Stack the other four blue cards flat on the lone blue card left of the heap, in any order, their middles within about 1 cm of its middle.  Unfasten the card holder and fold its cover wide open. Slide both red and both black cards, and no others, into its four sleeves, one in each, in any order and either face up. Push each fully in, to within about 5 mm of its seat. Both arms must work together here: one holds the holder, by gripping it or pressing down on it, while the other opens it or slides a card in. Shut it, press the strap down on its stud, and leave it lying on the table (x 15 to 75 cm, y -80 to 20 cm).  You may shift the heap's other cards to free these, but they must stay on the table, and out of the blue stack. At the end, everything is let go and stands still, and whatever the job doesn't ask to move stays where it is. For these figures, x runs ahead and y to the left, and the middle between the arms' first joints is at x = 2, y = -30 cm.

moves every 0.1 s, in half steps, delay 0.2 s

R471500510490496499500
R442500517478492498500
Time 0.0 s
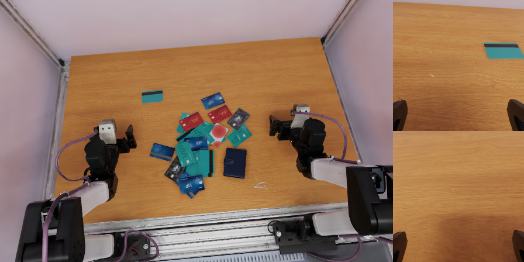C570 R581706335488550586599508509094 L429701323496543590600495507094

R432496524474490498500
R421486535474490498500
R427494530468494495500
R434504522466496493500
R430510520463496491500
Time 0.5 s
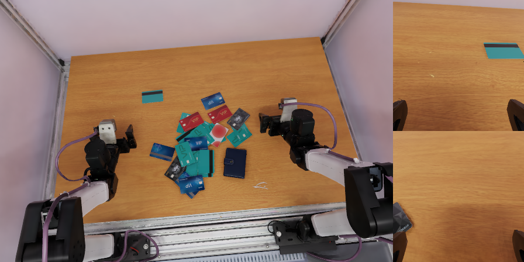C570 R568704340481560578598509516094 L429701323496543590600495507094

R432514516461496489500
R436510517463496489500
R432508516465496487500
R433508514463494487500
R437508513465494487500
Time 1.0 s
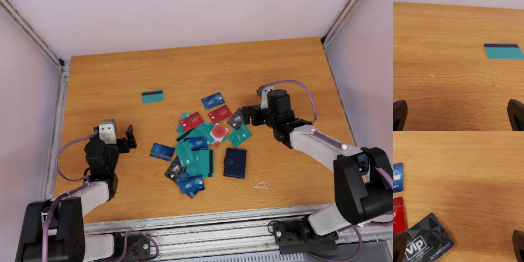C570 R552705345479575563597508522094 L429701323496543590600495507094

R433506512465494485500
R433506510463492483500
R437504509465492483500
R433504508466492481500
R440506501466492479500
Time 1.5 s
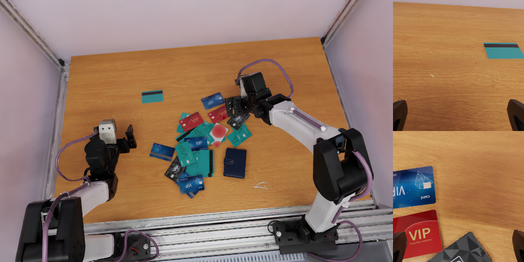C570 R536705351480586547596507529094 L429701323496543590600495507094

R446506499468492479500
R465508491473494482500
R479510484473496482500
R485510487477496484500
R482506494481496484500
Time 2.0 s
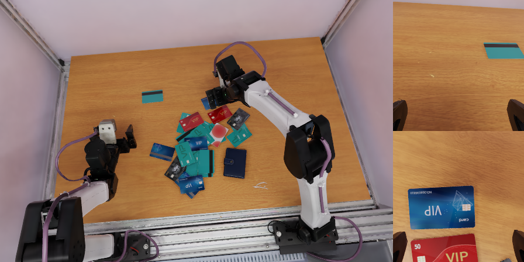C570 R524706354484593532594504534094 L429701323496543590600495507094

R483508490483496487500
R487506487485496487500
R491504487487496487500
R493502491489496489500
R493502493489496489500
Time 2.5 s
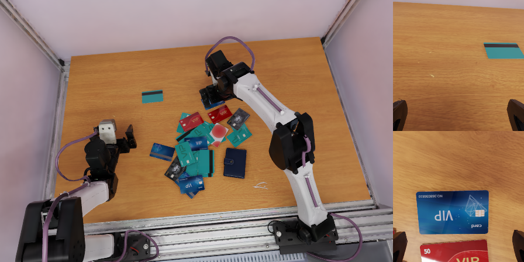C570 R520707356488596525593503536094 L429701322496543590600495507094

R493504491489496489500
R497502488491496489500
R504504480491498491500
R508500479493498491500
R507496487497498494500
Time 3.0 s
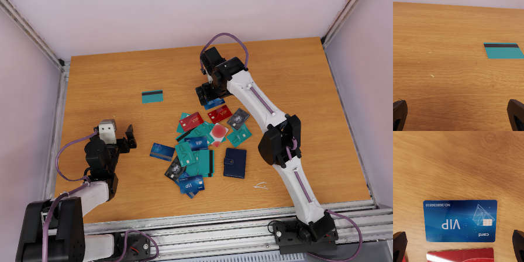C570 R517709357490597521593502537094 L429701322496543590600495507094

R505494490
R503494492
R503494494
R500494496
R500492500
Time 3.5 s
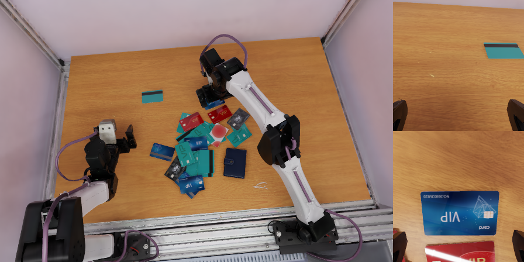C570 R518709355492598518593501537094 L429701322496543590600495507094

R500492504
R500492504
R500494504
R500496504
hold
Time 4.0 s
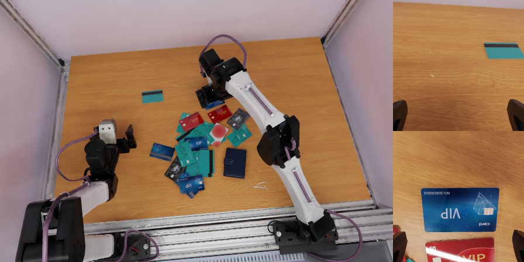C570 R518708355493598518593500538094 L429701322496543590600495507094

hold
hold
R502506498
R502506498
R502516498
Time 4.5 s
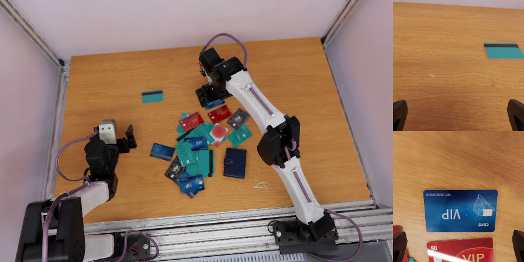C570 R518707355492598519592500538094 L429701322496543590600495507094

R502526496
R502532496
R502522500
R497500510508502505500
R495490512509502507500
R495484512509502507500
R495482510509502507500
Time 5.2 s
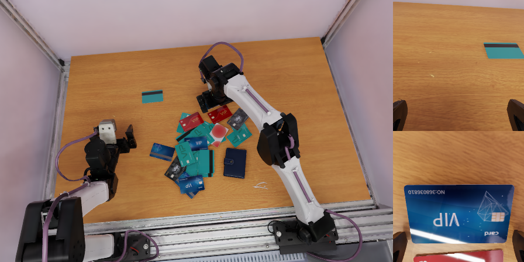C570 R519717353495599515592499538094 L429701322496543590600495507094

R495484510508502505500
R495484510508502505500
R495484510508502505500
R497484508506502504500
R498484504504502502500
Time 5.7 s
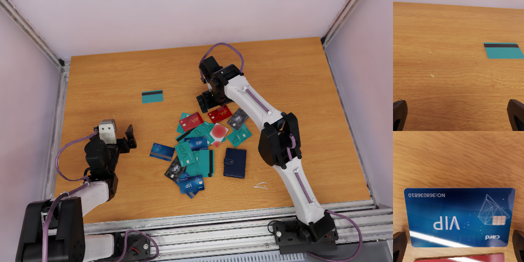C570 R519717354494598517592499538094 L429701322496543590600495507094

R500484504
R500484504
R500484504
R500486504
R500486504
R500486502
R500486502
R500490502
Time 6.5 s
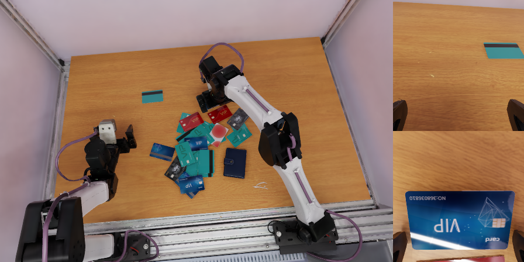C570 R518716354493598517592499538094 L429701322496543590600495507094

R500496502
hold
hold
hold
hold
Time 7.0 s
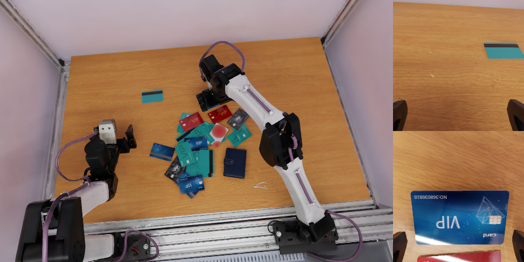C570 R518715354493598519593500538094 L429701322496543590600495507094

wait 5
R500506500
R500510500
R500512500
R500516500
R502520496
R503524494
R504524494
R502516496
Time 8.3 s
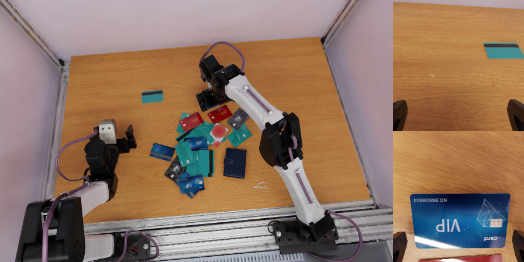C570 R518716354493598519593500538094 L429701322496543590600495507094

R500514496
R500514496
R500514496
R502514496
R502514496
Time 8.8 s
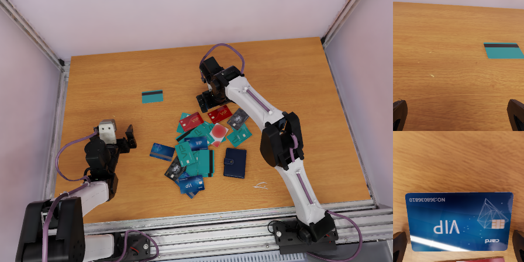C570 R518717354493598519593499538094 L429701322496543590600495507094

R500514496
R500514496
R500514496
R502512496
R500512496
R500512496
R500512496
R500512496
R500512496
R500512496
R500512496
R500512496498500500495
R500512496498500500495
R500510496498500500494
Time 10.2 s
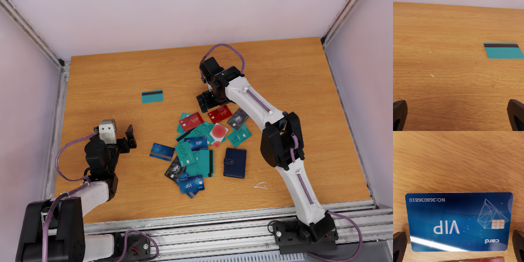C570 R518717354493598520593499538092 L429701322496543590600495507094

R501512494496500500494
R501510494496500500494
R503512492496500500494
R503512492496500500494
R503512492496500500495
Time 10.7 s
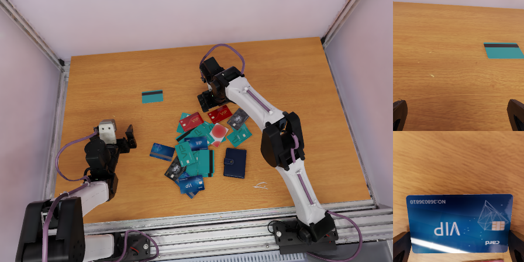C570 R518717355492597521593499538085 L429701322496543590600495507094

R503512492496500498507
R503498492
R503484492
R503466492
R503450492
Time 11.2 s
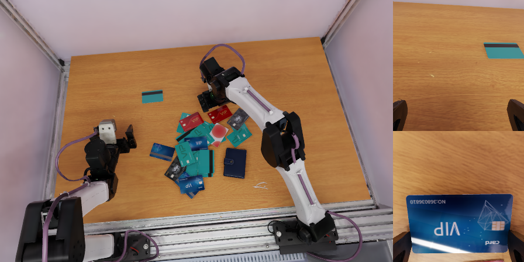C570 R518717355492597521593499538085 L429701322496543590600495507094

R501434494
R500422498
R500436496
R503456494
R503476492
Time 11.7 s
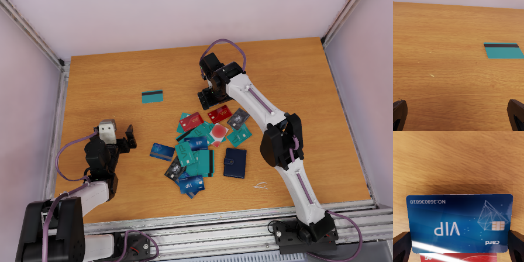C570 R518709355493598521593499538085 L429701322496543590600495507094

R503480494
R500478498
R498474502
R496474504
R496478504
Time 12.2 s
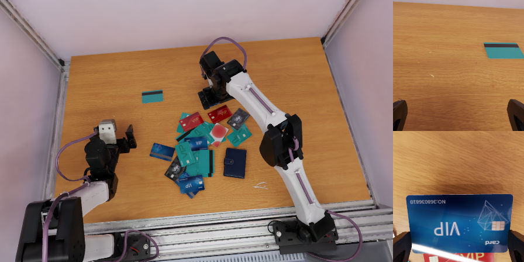C570 R519710353494598518593499538085 L429701322496543590600495507094

R498490500
R500504496
R500504496
hold
hold
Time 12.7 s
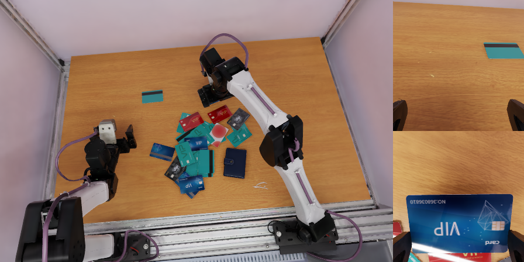C570 R519706354493598520593499537085 L429701322496543590600495507094

hold
hold
hold
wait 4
R498496504
R498496504
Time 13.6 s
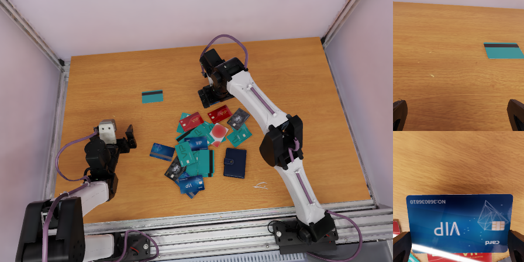C570 R519707354494598519593499537085 L429701322496543590600495507094

R491482493
R483470485504500504500
R465468463504488502500
R449466441502476502500
R443452445506472504500
R436442446509466507500
R436442446511462507500
R448450451509464507500
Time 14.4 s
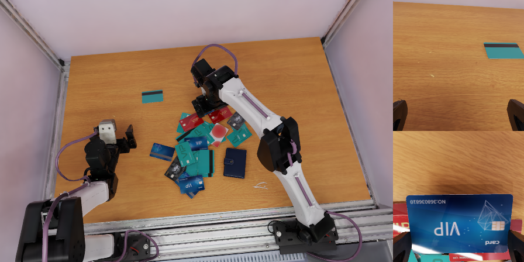C570 R512709344495599514589498545085 L429701322496543590600495507094

R444456447509460507500
R441460445507458507500
R446460449507462507500
R440458447507460509500
R439458441507460509500
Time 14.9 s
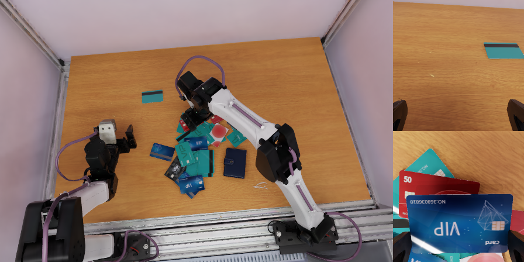C570 R501708332491599513577499564085 L429701322496543590600495507094

R444456447507462509500
R441456443507460509500
R439456441507458509500
R447458445507462509500
R445458441507460509500
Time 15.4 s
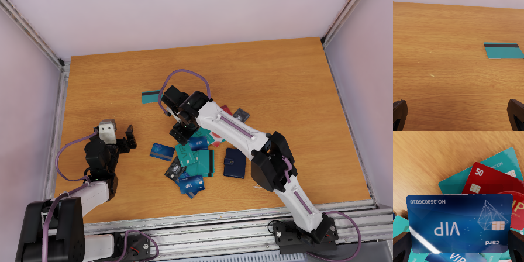C570 R490708320488599511562499579085 L429701322496543590600495507094

R447460445505462508500
R450460450505464508500
R461460465505472508500
R466466473505474508500
R469470481505478508500
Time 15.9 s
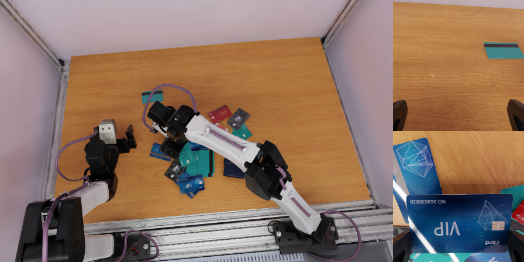C570 R482708309485599508546500589084 L429701322496543590600495507094

R471474485505478508500
R471478485505480508500
R471480487505480508500
R473482490503482506500
R475486490503484506500
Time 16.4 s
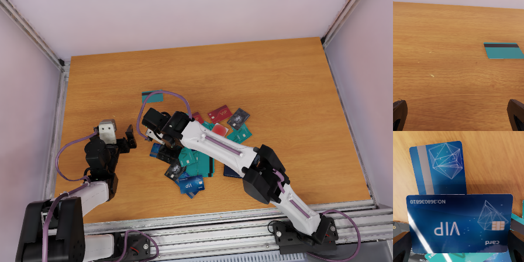C570 R478708305484598507536499593084 L429701322496543590600495507094

R475488490503484506500
R479496490502486504500
R483496492502488504500
R486496497502490504500
R488496499500492504500
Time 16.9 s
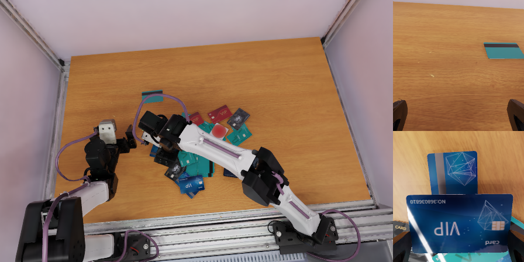C570 R476707303482598507532499595085 L429701322496543590600495507094

R490496501500492504500
R490496499500492502500
R490496501502494502500
R494498501
hold
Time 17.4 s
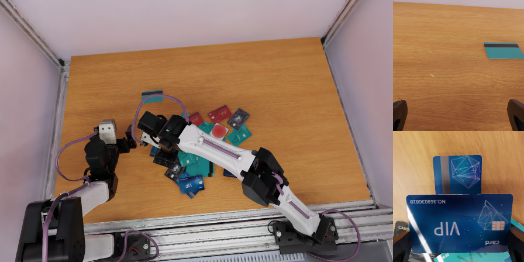C570 R475706303481598507529499596085 L429701322496543590600495507094

hold
hold
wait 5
R488514503
R477526506
R475524506
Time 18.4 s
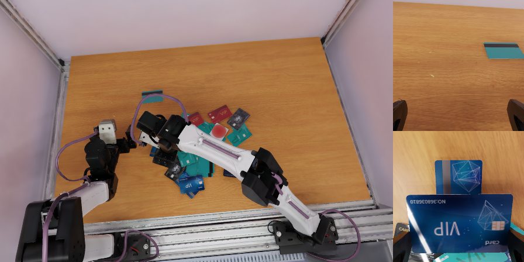C570 R474706303480598507528498596085 L429701322496543590600495507094

R486526503
R494518501
R496508504
R496512504
R496516504
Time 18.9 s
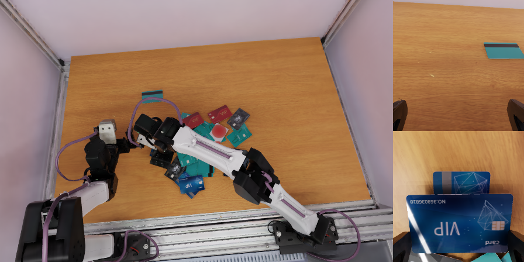C570 R471712303481598507527499596085 L429701322496543590600495507094

R498516504
R502522502
R504526500
R504526500
R504522500
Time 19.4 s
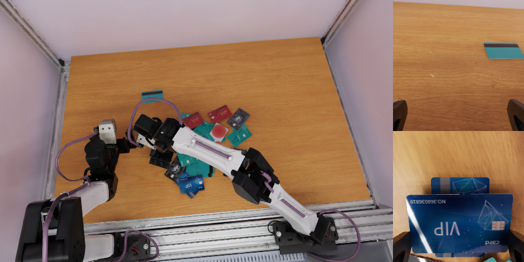C570 R470714304480598507527498596085 L429701322496543590600495507094

R504520500
R506518499
R504512500
R504510500
R504508500
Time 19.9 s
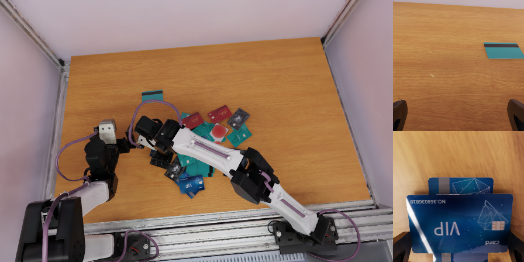C570 R470716304480598507527498596085 L429701322496543590600495507094

R504508500
R504508498
R504506498
R502502500
R504502500
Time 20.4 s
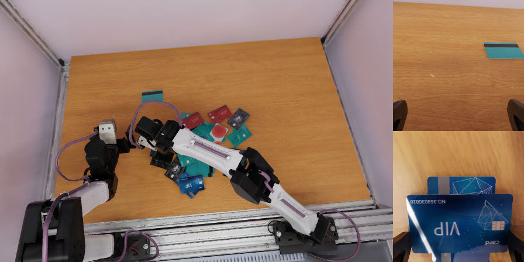C570 R470717304480598507527498596085 L429701322496543590600495507094

R504502500
R504502498
R504502498500500500514
R504502498
R504502498
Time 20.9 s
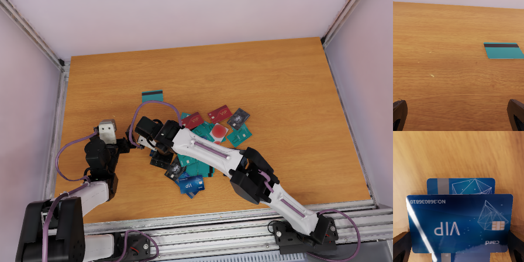C570 R470717304479598507527499596085 L429701322496543590600495507094

R504500496498500498494
R504500496498500498495
R504500498498500498495
R504498498
R504498500
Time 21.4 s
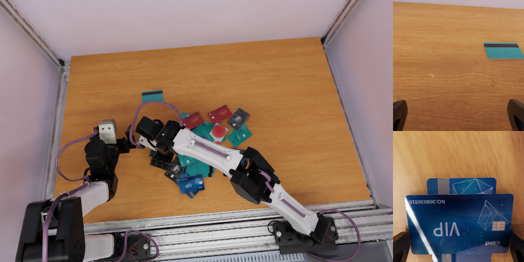C570 R470717303479597507528499596087 L429701322496543590600495507094

hold
hold
hold
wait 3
R496498504
R492498505
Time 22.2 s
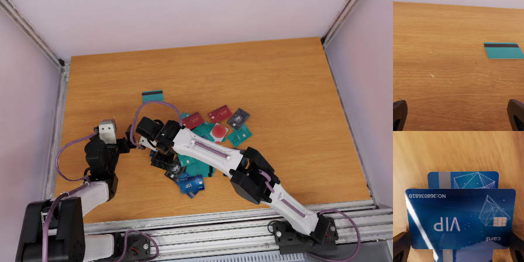C570 R471717303481598506528500596086 L429701322496543590600495507094

R492498505
R492498505
R494498505
R494498505
R494498505
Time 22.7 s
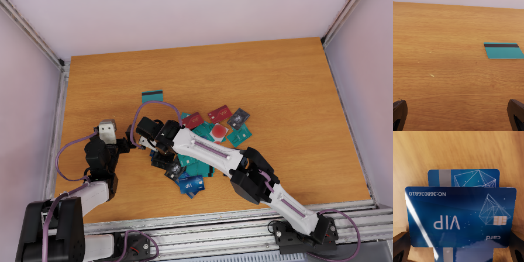C570 R471717303481598506528500596086 L429701322496543590600495507094

R494498505
R494498505
R496498504
hold
hold
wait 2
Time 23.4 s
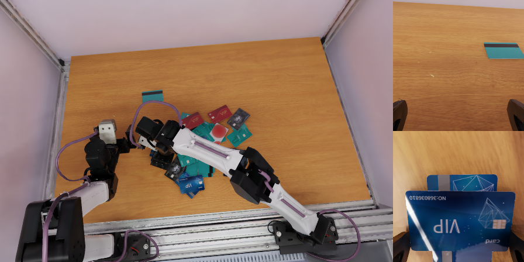C570 R470717303480598506528499596086 L429701322496543590600495507094

R500494500
R500488500
R500480500
R502474498
R506470495
R513468493
R515466491497498494500
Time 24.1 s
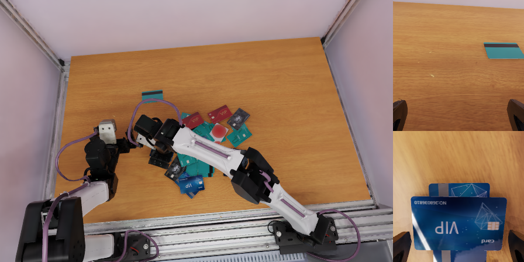C570 R468713304477597508528499596086 L429701322496543590600495507094

R517464491497500494500
R519452490497500494500
R523446490497500492500
R549446492495516490500
R573452494491532485500
